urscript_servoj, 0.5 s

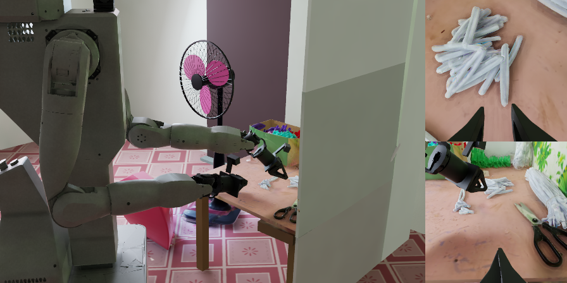R joints 9 -11 15 100 -4 -13 19, 555 -48 126, 79 56 -26, 57 -82 -1, 0. L joints 21 5 -11 -65 7 41 2, 764 164 48, 69 -12 -71, -16 -99 0, 26. Torso joints -555. Base. Camera 227 -1640 879, 12 93 -34, 99 -13 0
servoj([0.1586, -0.1944, 0.2600, 1.7525, -0.0614, -0.2230, 0.3334]) # right
rq_move(255) # right
servoj([0.3713, 0.0894, -0.1900, -1.1408, 0.1214, 0.7147, 0.0387]) # left
rq_move(180) # left
set_torso([-0.555])
set_base([0.000, 0.000, 0.0000])

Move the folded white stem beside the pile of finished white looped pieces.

servoj([0.3767, 0.0845, -0.1923, -1.1306, 0.1201, 0.7075, 0.0357]) # left
rq_move(179) # left
